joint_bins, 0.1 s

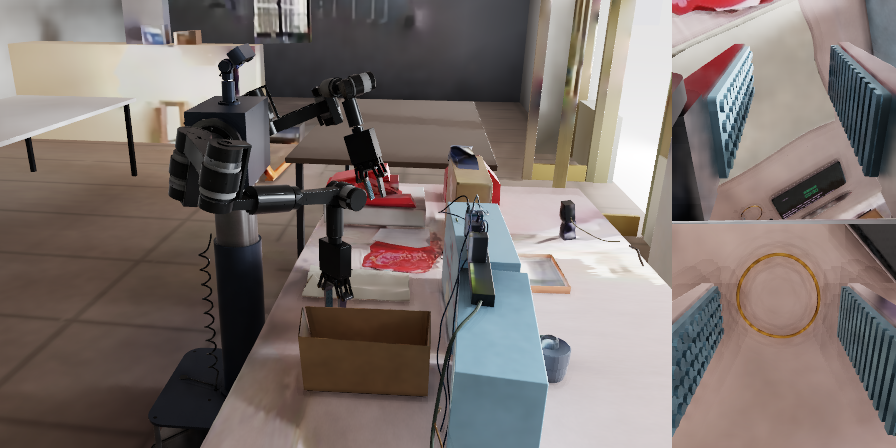R joints -13 32 -104 80 80 2, 357 -304 34, 0 1 -100, 71 -71 0, 49. L joints -21 76 -78 83 -84 44, 454 49 269, 31 -14 -94, 89 -31 34, 33. Camera 522 -1835 852, -10 93 -34, 99 11 0

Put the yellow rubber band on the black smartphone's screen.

127 128 129 128 128 128 157 128 128 128 128 128 128 103
